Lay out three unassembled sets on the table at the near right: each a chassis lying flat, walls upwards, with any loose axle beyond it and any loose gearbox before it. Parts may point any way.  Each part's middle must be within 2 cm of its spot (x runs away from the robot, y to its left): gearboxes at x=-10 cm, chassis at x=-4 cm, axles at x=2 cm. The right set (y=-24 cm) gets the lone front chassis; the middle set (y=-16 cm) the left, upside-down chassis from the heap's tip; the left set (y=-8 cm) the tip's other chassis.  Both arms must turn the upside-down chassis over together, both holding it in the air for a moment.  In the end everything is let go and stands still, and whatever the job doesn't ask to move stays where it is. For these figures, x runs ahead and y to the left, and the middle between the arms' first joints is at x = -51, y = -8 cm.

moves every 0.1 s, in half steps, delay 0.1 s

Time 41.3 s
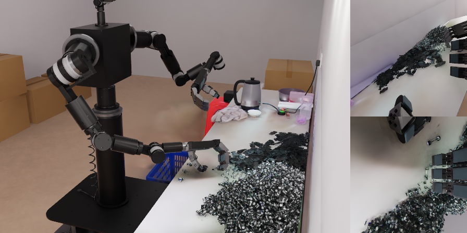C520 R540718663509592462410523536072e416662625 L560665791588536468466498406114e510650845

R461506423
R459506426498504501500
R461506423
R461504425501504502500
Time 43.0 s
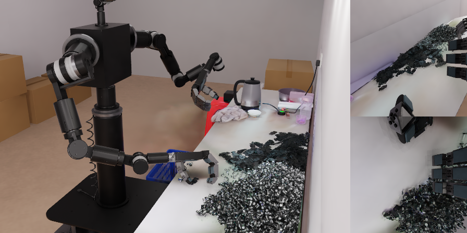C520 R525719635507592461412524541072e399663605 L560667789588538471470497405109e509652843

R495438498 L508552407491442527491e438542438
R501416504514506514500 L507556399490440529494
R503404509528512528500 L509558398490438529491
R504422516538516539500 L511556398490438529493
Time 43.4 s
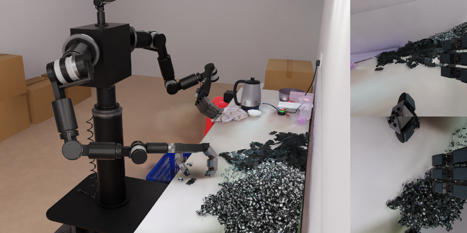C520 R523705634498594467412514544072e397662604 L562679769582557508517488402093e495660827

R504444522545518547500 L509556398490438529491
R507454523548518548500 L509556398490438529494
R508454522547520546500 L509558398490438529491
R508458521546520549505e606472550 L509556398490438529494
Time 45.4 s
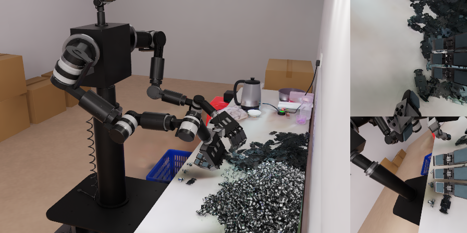C520 R528674649430503571500400504077e453636615 L567712718504588547596510473059e470652778

hold
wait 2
L498500501
L499502503
L499504503
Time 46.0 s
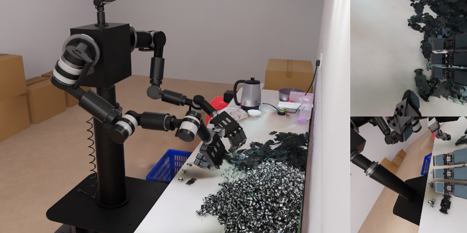C520 R528674649430503571500400504077e453636615 L567712719504588547596510473059e470653779

L501504502e508512521
L501504502e509514524
L502506506
L499504503
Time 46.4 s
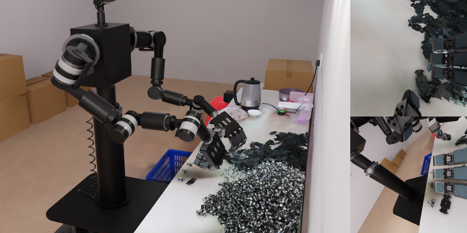C520 R528674649430503571500400504077e453636615 L567712719504588547596510473059e471654782

L499504503
L499504503
L501504502e506508517
L501504502e510510520
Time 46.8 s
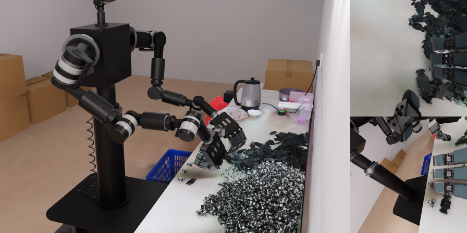C520 R528674649430503571500400504077e453636615 L567713719504588547596510473059e471655783

L501504504
L499504503
L498506501
L498506501
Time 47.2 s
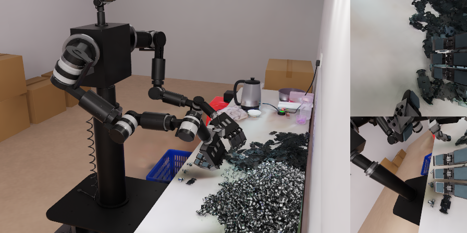C520 R528674649430503571500400504077e453636615 L567714720504588547596510473059e472656786

L501504502
L501504502
L500504500
L500504500
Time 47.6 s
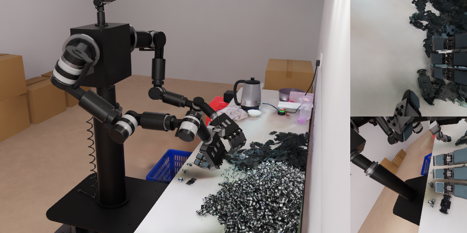C520 R528674649430503571500400504077e453636615 L567715720504588547596510473059e472656786

L500504500
L500500500
L500500500
hold
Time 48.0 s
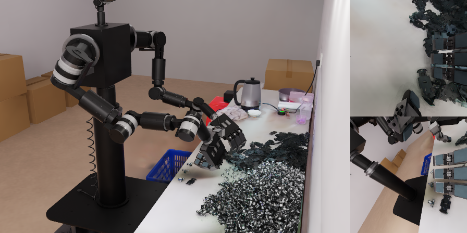C520 R528674649430503571500400504077e453636615 L567716720504588547596510473059e473657786

hold
L500504500
L500508500
L500508500
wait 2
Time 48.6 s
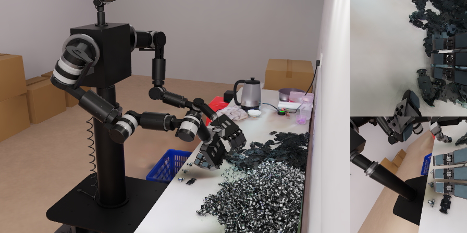C520 R528674649430503571500400504077e453636615 L568716720505588547596509473059e473657787

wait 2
L490498508500500494508
L482494515500498487508
L477496517497496486513
L477496517496496484510
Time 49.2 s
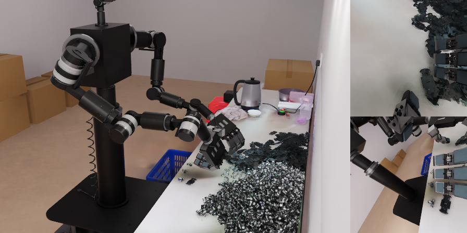C520 R528674649430503571500400504077e453636615 L565716722510588547596504473071e468658791

L478498517497496486510
L480502516498496488507
L488508509500498494500
L494514502
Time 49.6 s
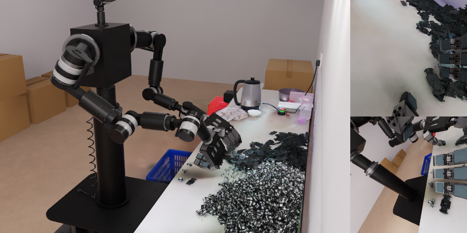C520 R528674649430503571500400504077e453636615 L561716725517587546597494476085e463661800

L501508502
hold
hold
hold
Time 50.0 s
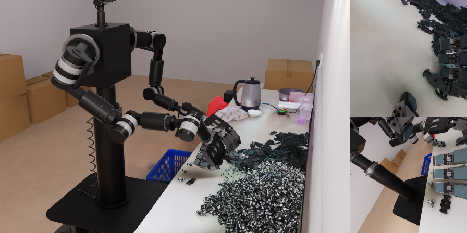C520 R528674649430503571500400504077e453636615 L561717725518587546597493476085e463662802

hold
L489502500
L479502501
L472502506
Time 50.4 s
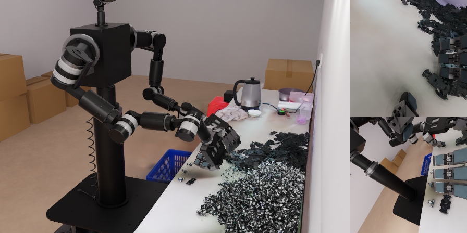C520 R528674649430503571500400504077e453636615 L560717725518587546597493476085e463662803

L469502507
L467504508
L467504508
L480502503
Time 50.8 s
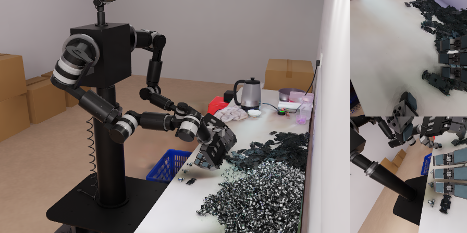C520 R528674649430503571500400504077e453636615 L555716728519586547597491476085e458662805

L489502500
L492504496
L494504496
L494504496
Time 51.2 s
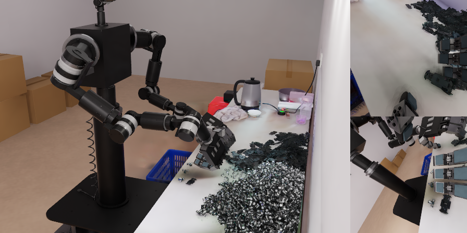C520 R528674649430503571500400504077e453636615 L555716729520586548597491476085e456662806

L492504496
L492504496
L494504496
L501502497
L509502497
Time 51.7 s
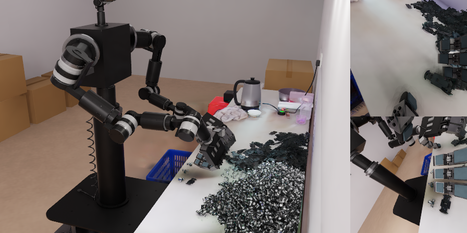C520 R528674649430503571500400504077e453636615 L555716728520586547597491476085e456662805

L507488497
L506474498
L510476488485494499488
L507494491485492499488
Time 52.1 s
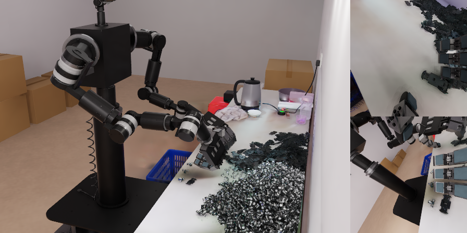C520 R528674649430503571500400504077e453636615 L555715727517587546597493476085e456661802

L502508495484490504500
L505500490483490500500
L507508472460478502485e434448364
L514516463449470500484e464440358
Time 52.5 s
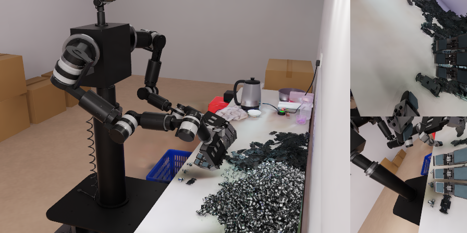C520 R528674649430503571500400504077e453636615 L558714725517592535598488485063e454660799

L509512467453474500495
L511504477466482500491
L507502489485492499500
L502498495
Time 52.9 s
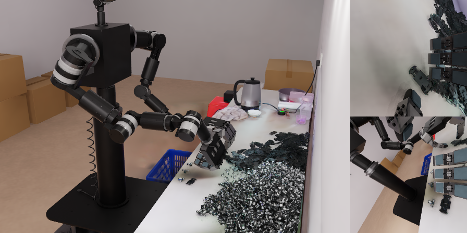C520 R528674649430503571500400504077e453636615 L559717720514598511599486503048e452652781

hold
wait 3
L515510505498496501500
L529520508498490501500
L521522505500494500500
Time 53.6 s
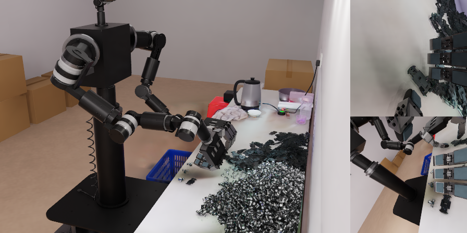C520 R528674649430503571500400504077e453636615 L561718720513599510599486506048e454652780

L508518499e521508509
L502512499e509508512
L501504502
hold
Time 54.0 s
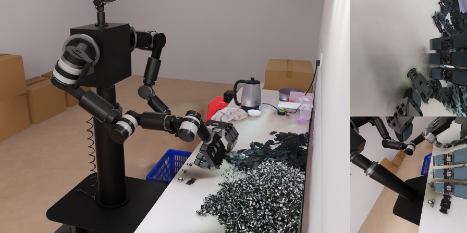C520 R528674649430503571500400504077e453636615 L563721720513599509599486508048e457653780

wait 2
L500500504498500501500
L498500507494498502500
L498500507
L498498507496500500500
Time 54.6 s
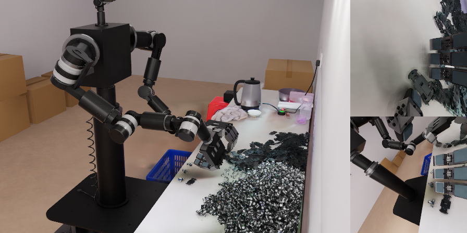C520 R528674649430503571500400504077e453636615 L563721721512599508599487508048e457653780

L501500504497500499492
L503502501500500500492
L504502499
L504502500500500500495
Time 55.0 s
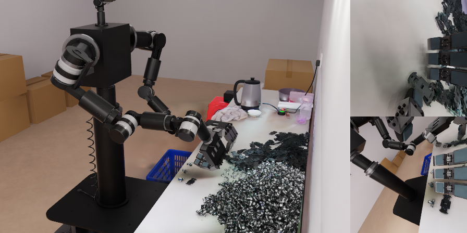C520 R528674649430503571500400504077e453636615 L563721722513599507599487509040e457653781

L504502500
L504502500
L503502501500500500493
L500502500499500503493
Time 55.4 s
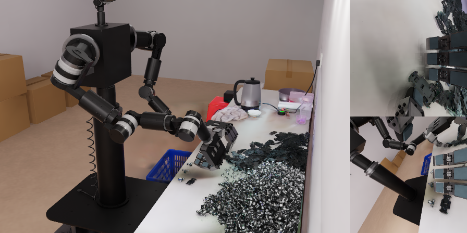C520 R528674649430503571500400504077e453636615 L564721722513599506599487508032e458653781

L500502500
L501504502501500504500
hold
hold
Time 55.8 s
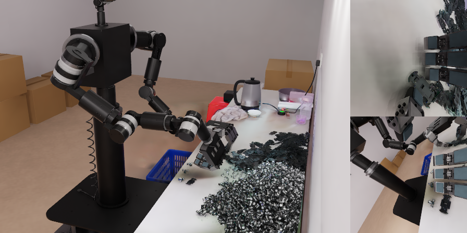C520 R528674649430503571500400504077e453636615 L564722721510599505599489509028e458654781

hold
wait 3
L501490502
L501478502
L500466500
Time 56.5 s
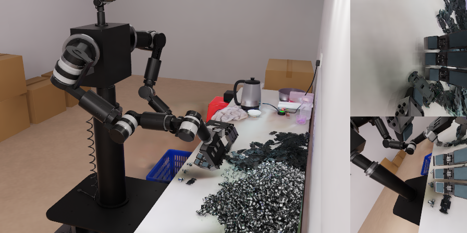C520 R528674649430503571500400504077e453636615 L564721722509599506599490509028e457653781

L500458500
L497476499
L498496501
Le501504508
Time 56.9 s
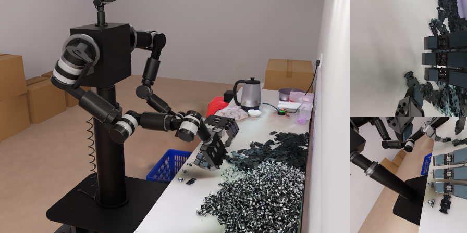C520 R528674649430503571500400504077e453636615 L565714722511599506599489509028e454653782

hold
hold
hold
hold
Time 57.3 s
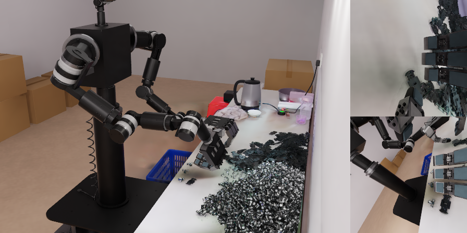C520 R528674649430503571500400504077e453636615 L564715722510599507599489509028e455654784

hold
L499506503502516499511
L498512505504532499511
L502516510507530497509
L501514508506522500507
L501518504502512499500
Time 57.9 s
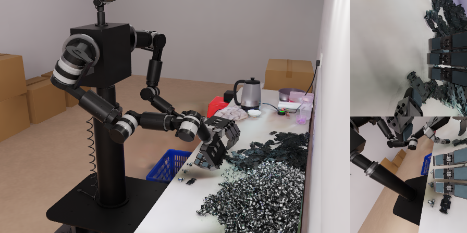C520 R528674649430503571500400504077e453636615 L564716723511599506599489491045e460660796

L501524504
L500522500
L500520500
L500510500
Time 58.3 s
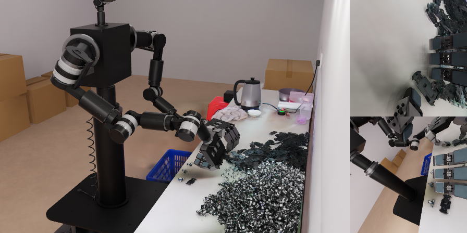C520 R528674649430503571500400504077e453636615 L564721723512599506599489487045e464661798

hold
L500500500500500500500
L500500500
hold
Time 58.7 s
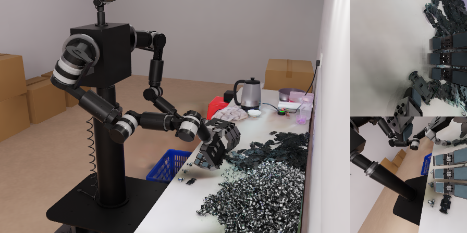C520 R528674649430503571500400504077e453636615 L565720722512599505599488487045e464661798

hold
L500502500
L500504500
L500504500
L500504500
L500504500
hold
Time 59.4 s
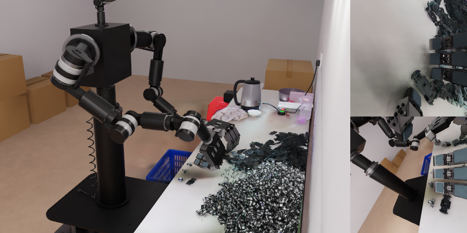C520 R528674649430503571500400504077e453636615 L564721722512599505599489487045e464661798

L500504500502500499500
L500500500
L500500500
hold
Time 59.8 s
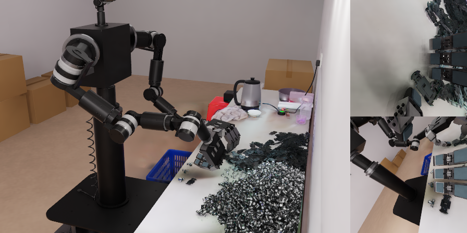C520 R528674649430503571500400504077e453636615 L564721722512599505599489487045e465661797

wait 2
L500502500503502501500
L499504498506502504500
L499504498506502504500
L498504501506502504500
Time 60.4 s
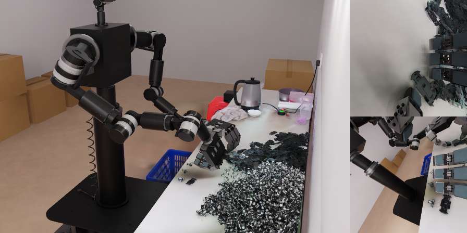C520 R528674649430503571500400504077e453636615 L564721722511599507599490486045e465661798

L500502500503502503493
L503502501501500502493
L504502500
L504504499
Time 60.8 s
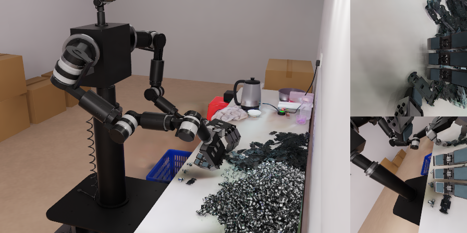C520 R528674649430503571500400504077e453636615 L564722722509599509599492485038e466661799

L504504499501500502500
L504504499501500504500
L502504499503500503490
L501504502503500503490
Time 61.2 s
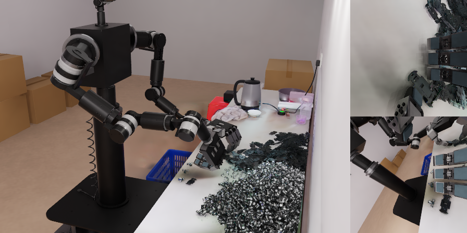C520 R528674649430503571500400504077e453636615 L565722721507599508599494486033e467661798

L501504502
L501504502501502504500
hold
L501502504
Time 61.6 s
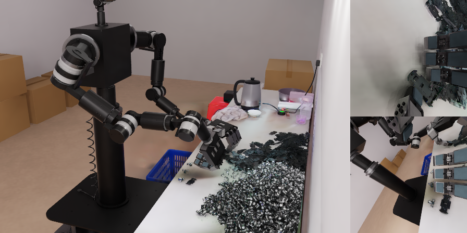C520 R528674649430503571500400504077e453636615 L565722721505600509599496485028e468661799

hold
hold
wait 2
L498494507
L496484512
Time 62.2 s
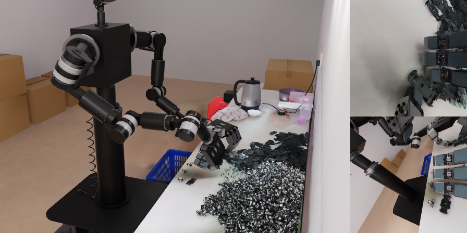C520 R528674649430503571500400504077e453636615 L565722721505599509599497485028e468662800

L493474511
L492464507
L495478504
L497496503
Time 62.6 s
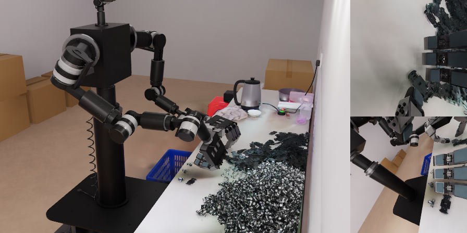C520 R528674649430503571500400504077e453636615 L564716724505599510599496485028e466663804

hold
hold
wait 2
L499502498499498498510
L500500496499498496510
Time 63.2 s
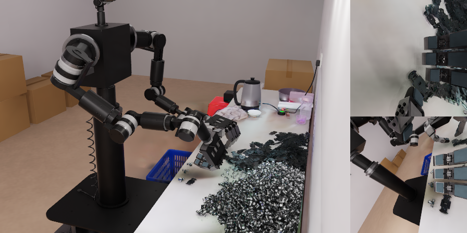C520 R528674649430503571500400504077e453636615 L564716724506599510599496485031e465663805

L497500493499498496500
hold
L499500496499498498512
L500500496499498496511
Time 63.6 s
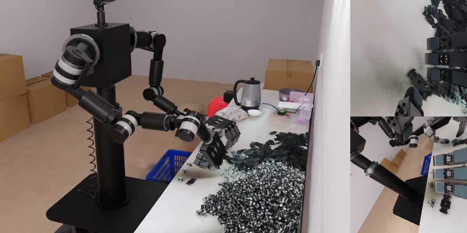C520 R528674649430503571500400504077e453636615 L564717723508599510599494486041e464662802

L500500496
L499502498
L500504500
L500504500
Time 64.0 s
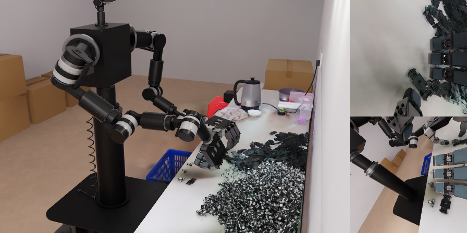C520 R528674649430503571500400504077e453636615 L563717723508599510599493486048e463662800

L502504499
L502506499
L501506502
L500504500
